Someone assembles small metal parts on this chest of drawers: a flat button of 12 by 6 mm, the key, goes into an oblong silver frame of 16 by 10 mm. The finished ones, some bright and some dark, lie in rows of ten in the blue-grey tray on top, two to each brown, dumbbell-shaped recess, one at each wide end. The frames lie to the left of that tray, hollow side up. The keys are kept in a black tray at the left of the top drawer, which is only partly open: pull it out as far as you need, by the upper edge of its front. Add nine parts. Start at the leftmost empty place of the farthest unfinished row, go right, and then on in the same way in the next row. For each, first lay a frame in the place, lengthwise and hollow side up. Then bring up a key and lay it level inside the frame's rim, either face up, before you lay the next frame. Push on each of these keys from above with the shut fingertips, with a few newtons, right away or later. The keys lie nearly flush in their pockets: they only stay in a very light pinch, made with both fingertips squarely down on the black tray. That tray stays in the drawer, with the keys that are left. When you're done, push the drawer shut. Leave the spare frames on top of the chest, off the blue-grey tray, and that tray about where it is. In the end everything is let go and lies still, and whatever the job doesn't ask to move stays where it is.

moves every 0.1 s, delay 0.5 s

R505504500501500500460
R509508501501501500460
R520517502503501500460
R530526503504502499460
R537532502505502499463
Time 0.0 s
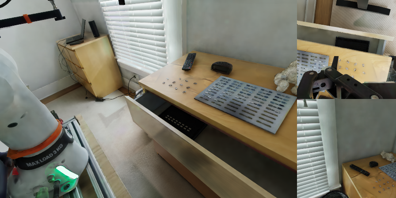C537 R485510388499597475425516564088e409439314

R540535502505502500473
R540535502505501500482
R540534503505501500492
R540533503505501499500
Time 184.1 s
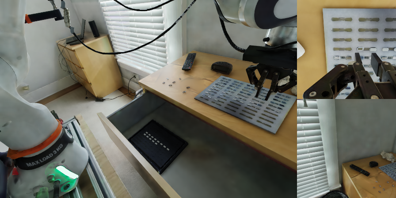C537 R581587346499600500435499576023e476469329

R502501501
R502501501
R502501500
R502501500
R502501500
R502501500
R502501500
R502501500
R502501501
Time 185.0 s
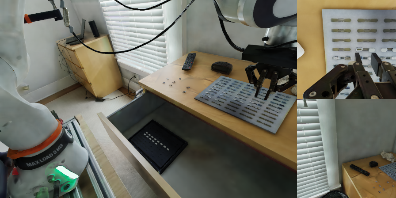C537 R581587346499600500435500576023e475469329

R496501501500500500495
R489501502500500499495
R474502504
R460501505
R463497504
R457494503
R453492502
R447493502
R456493501
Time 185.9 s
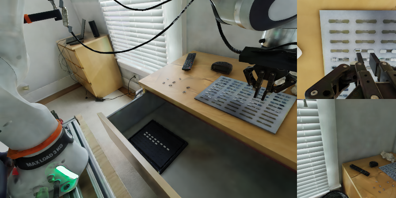C537 R578589348500600500435500576018e474467330

R454494502
R452494503
R447495503
R456494503
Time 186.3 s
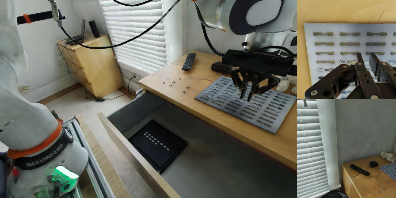C537 R567589349500600499435500576018e468462330

R454493503
R453493503501499499500
R448494504
R457494504
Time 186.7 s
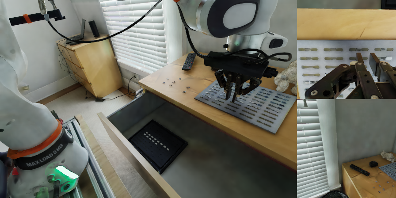C537 R555590351499600499435500576018e461456329

R455493504
R454493505
R450493505
R459493505
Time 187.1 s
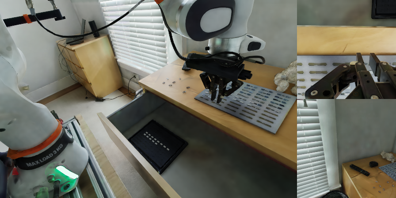C537 R543590352499600499435500576018e455451328

R457493505
R455493505
R451494505
R459493504
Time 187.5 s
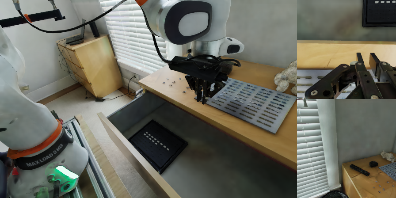C537 R531590354499600499435500576018e448447327

R459495504
R457498504
R453501505
R462500504
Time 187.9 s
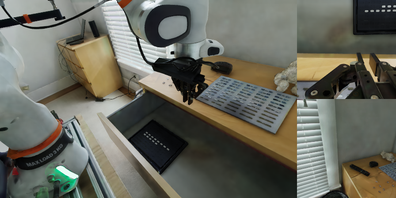C537 R519590355499600499435500576018e441444325

R464507505501499498500
R466513504
R463521505
R471517504
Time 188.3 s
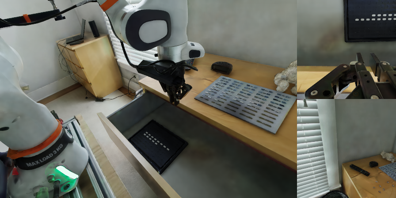C537 R508591357499600500435500576018e435442323

R477525504
R483532504
R484542505
R488537505
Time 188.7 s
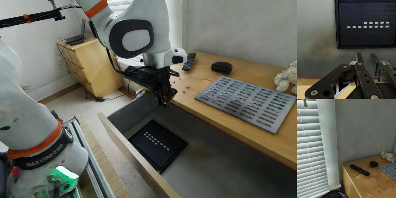C537 R496595358500600500434500575018e432441323

R491541505
R495544505
R497549505
R499542505
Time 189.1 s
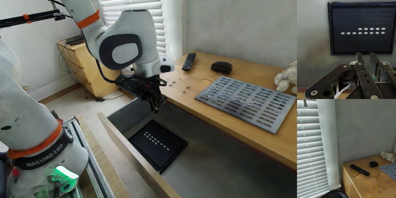C537 R489602359501600501434500575018e435443326

R501545505500499500500
R503548506
R503553506
R503545505
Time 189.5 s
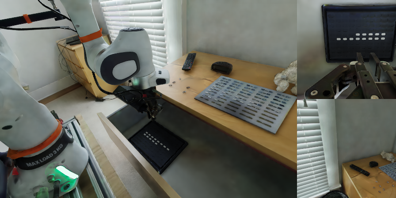C537 R485613359501600501434500575018e445448333

R504548504
R505550504
R506551504
R505544504
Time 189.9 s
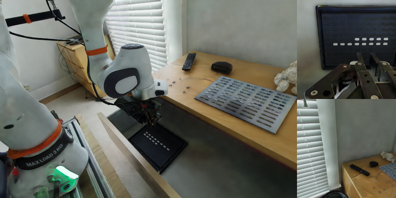C537 R483623360501600501433500574018e455455341

R505541504
R506535504
R506531504
R506527503
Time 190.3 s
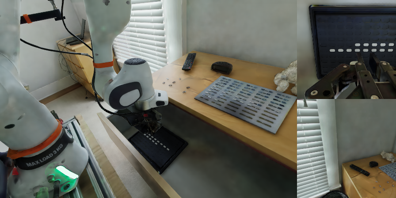C537 R483636360501600501433500574018e465467349

R506524503
R505519503
R505516503
R505515503
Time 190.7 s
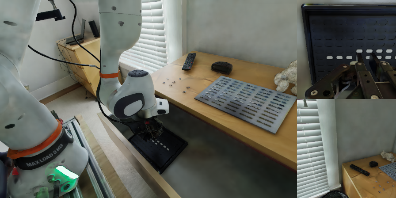C537 R482645360501600501433500574018e471477353

R505515503
R504516503
R504514503
R504512502
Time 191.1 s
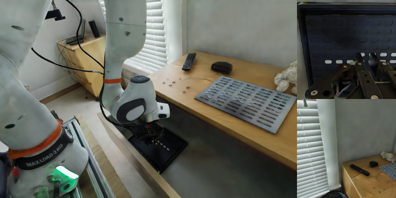C537 R483650360501600501433500574018e473482355

R504509502
R504507502
R504505502
R504505502
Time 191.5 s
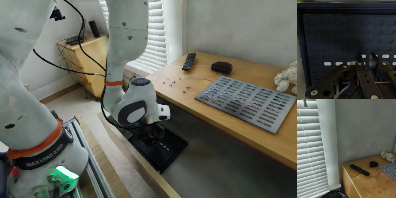C537 R483652360501600501433500574018e474485356

R503504502
R502504501
R501502500
hold
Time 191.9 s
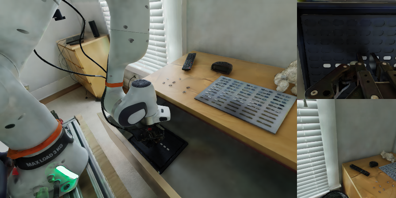C537 R483654360501600501433500574018e475486356

hold
hold
hold
R500501500
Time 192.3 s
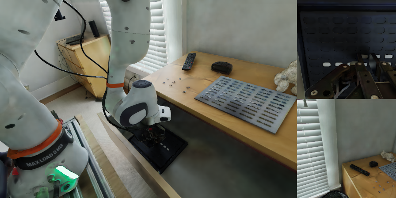C537 R484655361501600501433500574018e475487356

R500503501
R500504501
R500506501
R500505500
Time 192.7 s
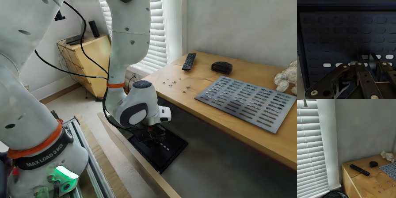C537 R484655361501600501433500575018e475488357

R500504500
R500503500
hold
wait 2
R500502500
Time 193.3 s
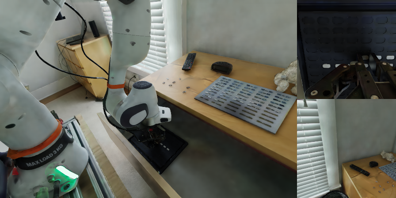C537 R484656361501600501433500575018e475489357

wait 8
R500501500500500500494
R499501500500500500494
R499501500500500500495
R498501500
R498499500
R498498500
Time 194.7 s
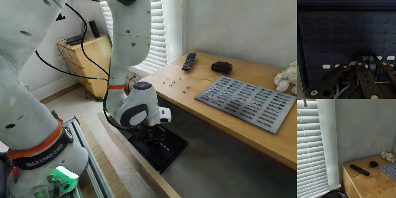C537 R484656361501600501433500575016e475489357

R498496500
R498494500
R498492500
R498491500
R498489500
R498487500
R498480500
R498473500
R498462500
R497452498
R495452497
R493454495
R492465494498500503500
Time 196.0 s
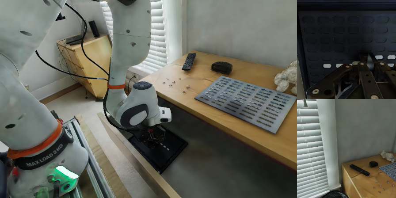C537 R485656361502600501433500575012e475487357

R491474493498499503500
R491482493498499503500
R492487493498499503500
R492488494498499503500
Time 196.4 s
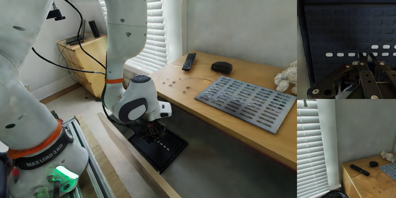C537 R486647362504600503434501575012e472481355

R493489494498499502500
R495489496
R497490497
R499493499
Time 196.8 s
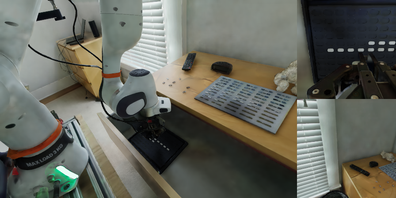C537 R486643362503600502434501575012e470476353

R500497499
hold
R501502500
R501503500
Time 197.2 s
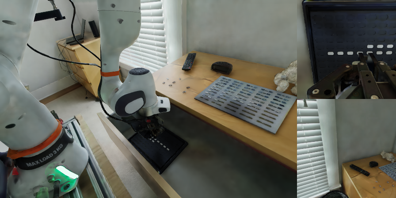C537 R484641361501600501434500575012e468474352

R501503500
R501503500
R501503501
R501503501
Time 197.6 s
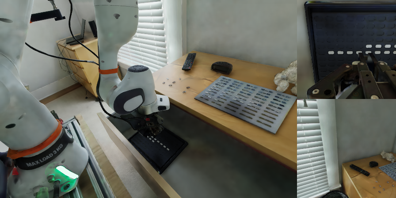C537 R484640361501600500433501574012e467472352

R501503501
R501503501
R501503501
R502503501
R502502501
R502502501
R502501501
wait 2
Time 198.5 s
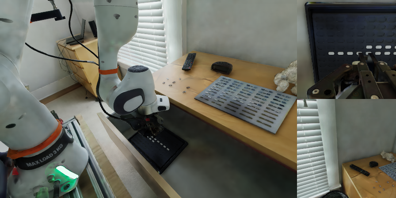C537 R483640360501600500433501574012e467472352

hold
hold
hold
R500494500
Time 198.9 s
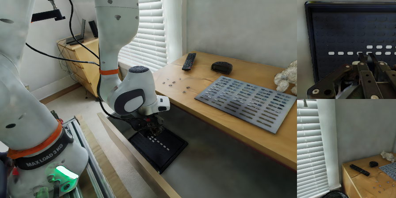C537 R484641361501600500433501574012e468472352

R500488500
R500474500
R501460500
R501442498
R500427495
R500415492
R500409490
R496429489
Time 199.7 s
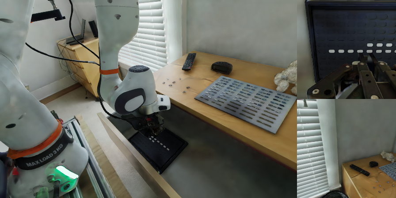C537 R485639362503600501433501574012e465469350

R498431488500500502500
R500432487
R515433486
R529433486
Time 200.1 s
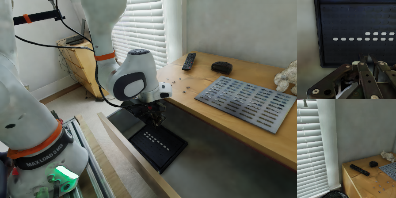C537 R489621362502600501433501574012e454456341

R537448488500501501500
R541464490
R542479491
R543491492500501503500
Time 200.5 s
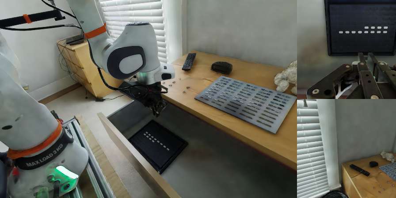C537 R492603360502600500433501574012e439445329

R545498493500500504500
R547503494500500504500
R533505497500500504500
R534505498500500504500
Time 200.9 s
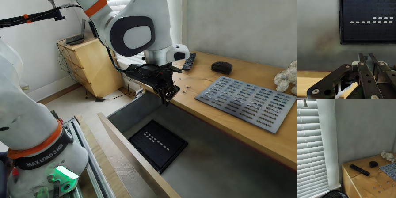C537 R504590358503600500434502575012e431441322

R536504499500500504500
R542502498500500504500
R533502499501500503500
R535503499501500503500
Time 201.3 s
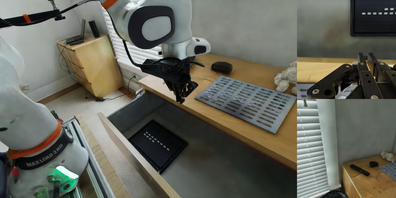C537 R519588354504600500434502575012e438443323

R536503499501500504500
R542503498501501504500
R532502499501501504500
R535503499501500504500
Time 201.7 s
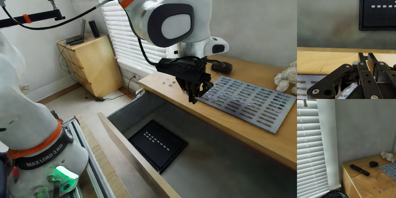C537 R528589353503600499434503575012e444445325

R537503500501500504500
R543502500502500503500
R533502501502500503500
R535503501502500503500
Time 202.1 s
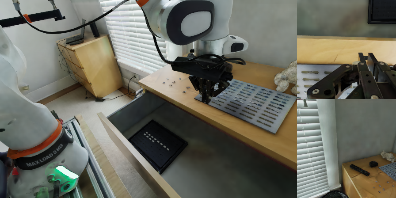C537 R541589351503600499435503576012e452449327

R537503501502500504500
R543502501502500504500
R534502502502500504500
R536503501502500503500
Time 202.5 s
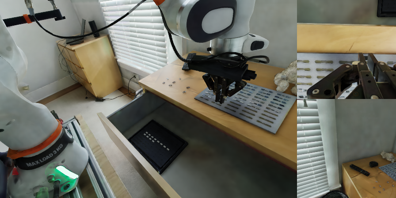C537 R552589349503600499435503576012e458453328

R537504502502500503500
R538503502502500503500
R531503503503500503500
R526508504503500503500
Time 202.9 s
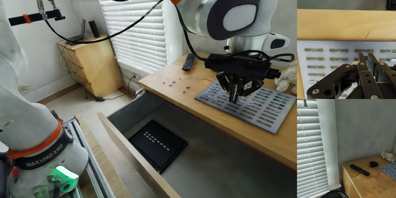C537 R563589347503600498435503576012e465458328

R520511505503500504500
R517512505503500504500
R514511506503500503500
R512509506503500503500
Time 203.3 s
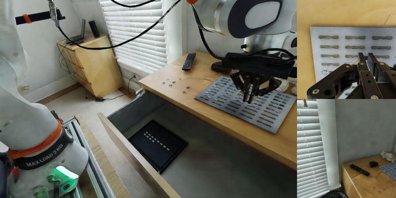C537 R573590346503600498435504576012e471463329

R508506507503500503500
R505505507503500503500
R504505507503500503500
R503507506503500503500
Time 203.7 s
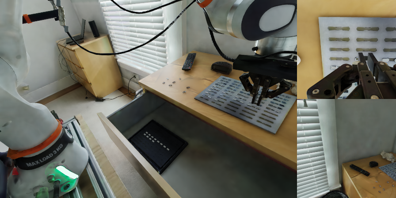C537 R579593345502600497435503576012e475468329

R502507506503500503500
R501505506504500503500
R500503506504500503500
R500500506504500503500
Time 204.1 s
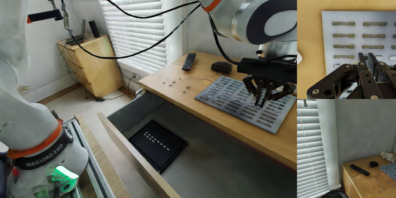C537 R581595345502600497435504576012e477471330

R499499507503500503500
R498499507503500503500
R498499508503500503500
R498499507503500502500
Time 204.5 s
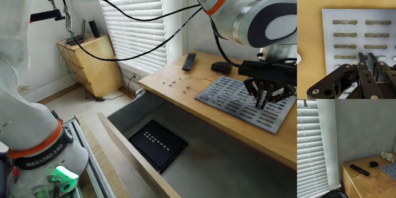C537 R582598345502600497435503576012e479473330

R499500505
R499500502
hold
hold
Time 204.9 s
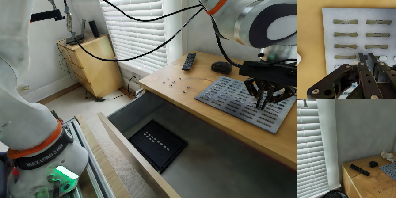C537 R582597345501600498435502576012e479474330

hold
hold
hold
R500502500
